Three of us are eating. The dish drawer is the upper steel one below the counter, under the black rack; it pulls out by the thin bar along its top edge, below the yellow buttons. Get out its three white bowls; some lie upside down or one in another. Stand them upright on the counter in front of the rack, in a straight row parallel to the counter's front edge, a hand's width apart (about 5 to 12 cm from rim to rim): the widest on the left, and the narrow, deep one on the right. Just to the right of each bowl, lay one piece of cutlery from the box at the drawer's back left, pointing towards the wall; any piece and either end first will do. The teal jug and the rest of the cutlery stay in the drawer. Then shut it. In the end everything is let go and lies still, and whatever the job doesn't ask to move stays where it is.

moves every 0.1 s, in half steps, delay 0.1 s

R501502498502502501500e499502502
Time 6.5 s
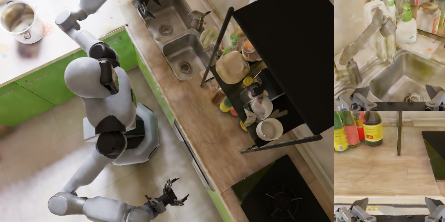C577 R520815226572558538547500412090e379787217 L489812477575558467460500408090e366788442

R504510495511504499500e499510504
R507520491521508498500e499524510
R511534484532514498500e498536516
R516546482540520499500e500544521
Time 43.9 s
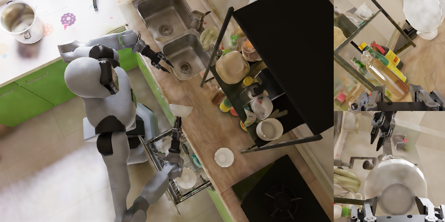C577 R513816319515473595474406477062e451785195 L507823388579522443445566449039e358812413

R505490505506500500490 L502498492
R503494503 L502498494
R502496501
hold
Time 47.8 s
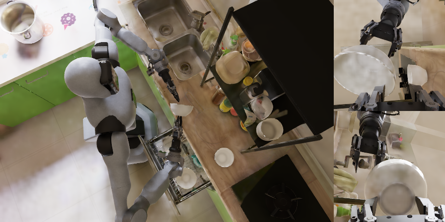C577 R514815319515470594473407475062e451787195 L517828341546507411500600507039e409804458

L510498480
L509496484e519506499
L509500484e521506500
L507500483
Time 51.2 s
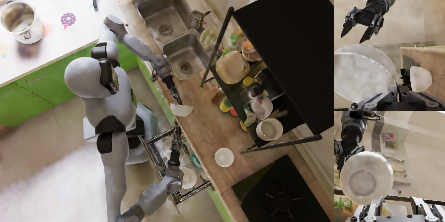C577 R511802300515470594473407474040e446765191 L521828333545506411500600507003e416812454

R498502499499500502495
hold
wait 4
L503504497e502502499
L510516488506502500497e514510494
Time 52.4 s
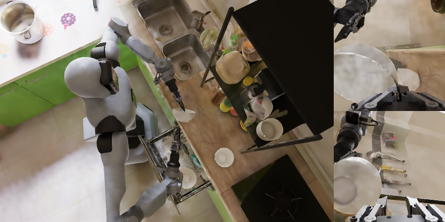C577 R511802300516470594473407475030e446763191 L526837326542520412499598522003e426816451

L543554442538510496497e602522470
L545552442543512493497e615510468
L551548450548512491497e626496465
L556544464553512488497e631482462
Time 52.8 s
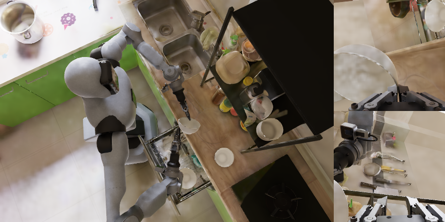C577 R511802300516470594473407475030e446763191 L535851316537547420504585552003e448818444

L564534478557510483497e629466461
L570524495558508479497e623452460
L572510510556504478497e613442461
L573498522552502477497e600436463
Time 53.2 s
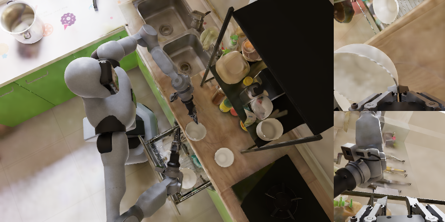C577 R511802300516470594473407475030e446763191 L547857315540570440515559579003e469812437

L570486530548500478497e584436467
L564480532541498480497e566442471
L551478527530498483497e548454478
L531484517518500488497e527472487
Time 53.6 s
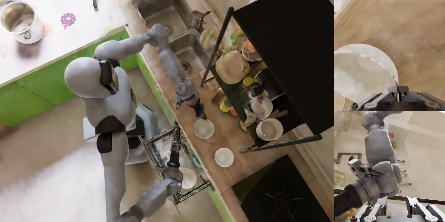C577 R511802300516470594473407475030e446763191 L560855321551579466521526594003e485801431

L514492508508500494497e512488495
L506498502
L504498499
L504496499
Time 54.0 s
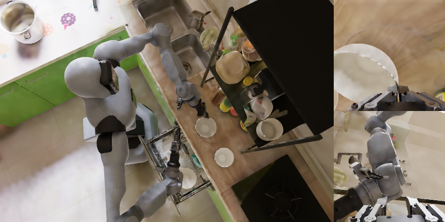C577 R511802300516470594473407475030e446763191 L562854322553579469521523595003e488798430

L504496501
L504496501
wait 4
L500506500
L500512500
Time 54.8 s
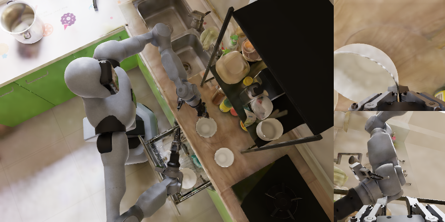C577 R511802300516470594473407475030e446763191 L562854323554579469521522595003e488798430

L498516499
L496518499
L497516497
L497516497
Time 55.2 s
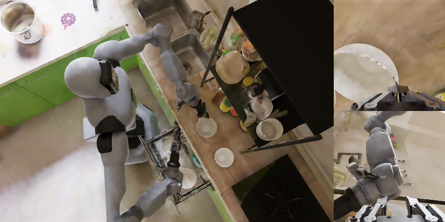C577 R511802300516470594473407475030e446763191 L562856323554579470521522595003e488799430

L498514499
L498510499
L498504499
L496502499
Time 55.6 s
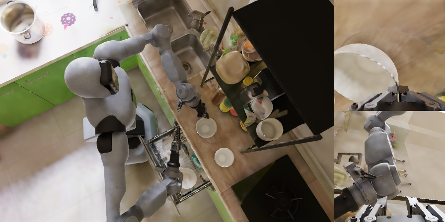C577 R511802300516470594473407475030e446763191 L562858322554579470521522595003e487799430

L496502499
L498504499
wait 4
L500500500500500500533
L500500500500500500533
L500500500500500500525
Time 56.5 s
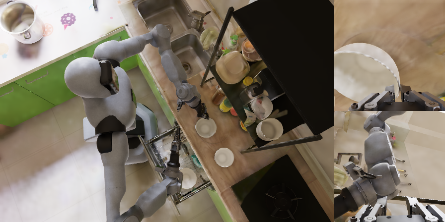C577 R511802300516470594473407475030e446763191 L562858322554579469521523595028e487799430

L500500500500500500507
hold
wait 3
R502526492503512511500 L487478509
R505552483508522523500 L477456516
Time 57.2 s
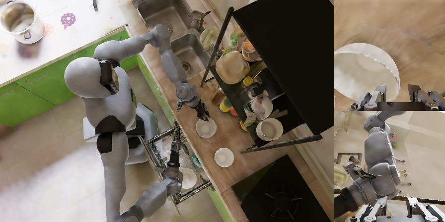C577 R511802299518470594474407475030e446763191 L562857322553579469521523595035e487799430

R499568481509526527500 L475446524498502499500
R503566482507528527500 L474450526497502497500
R500566484509526527500 L472464540493502496505
R500566484509526527500 L466474547489504495505
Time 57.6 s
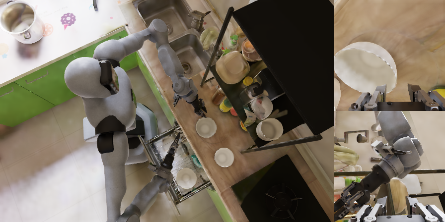C577 R513816294544471585488404473030e446766191 L556847328554577466523526594036e481795439

R501566482509526527500 L465484557491504495507
R499564481507526527500 L463488552490506497500
R499564483507528527500 L465490552488506497506
R500564484509528527500 L465492557489504495500
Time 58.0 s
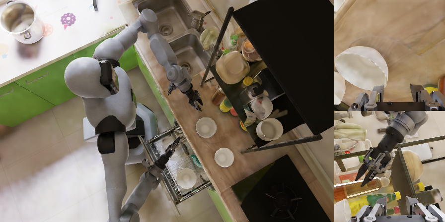C577 R515828290563476574500405469030e446771192 L550844337555573458527532591043e469792450

R500566484509526527500 L463494556489504495506
R500566484509526527500 L462492554487506496500
R500564484509526527500 L463494556488504497506
R500564484509526527500 L467494559491504495500
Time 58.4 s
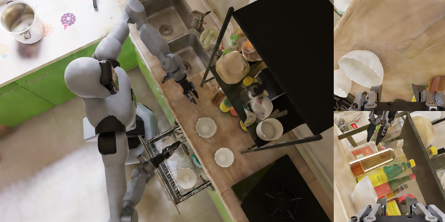C577 R516844285582488555513409461030e444779193 L542842350556565449532540586051e448785462

R500564484507528527500 L464494554489506495506
R500564484508528525500 L467494557488504497505
R500564484509526525500 L465496559488502497507
R501566482509526525500 L467494559488504497505
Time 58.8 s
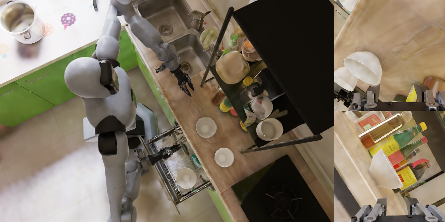C577 R517858280593503537522415452030e442787194 L536839360556557440538547580058e431776467

R503566482508526525500 L465498559490504497506
R505566481508526525500 L471498560490502497500
R505534491504516514500 L481504538
R503534490504516514500 L482504541494500498505
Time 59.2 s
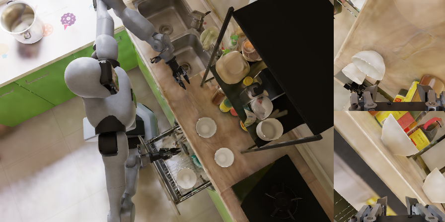C577 R518870276596518521527421445030e440794196 L530838370555552435541551576064e419767469

R505556481507522521500 L473496544491504495500
R505540491506514514500 L481506545
R506540487504516514500 L483502539494500498500
R506558477505522520500 L474494542488504497500
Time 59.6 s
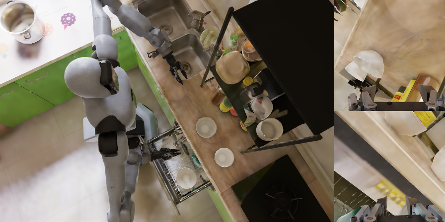C577 R519880272595530509529427438030e439799198 L525835375555545429546555570068e413762468

R506542487504516514500 L481506547
R509542484504516514500 L484504543496500499507
R508560477505522520500 L476496541490504497507
R509544482504518514500e486528513 L481502545494500498505
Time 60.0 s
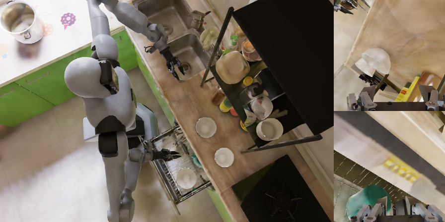C577 R519892268590544497530434431030e438804200 L520834383553539425549558565074e409758468

R511544482505516512500 L484502543496500499505
R508560473505520518500 L476498541492504498500
R511554476504518516500 L481502545494502498500
R517550478503516513500 L482504543494500498500
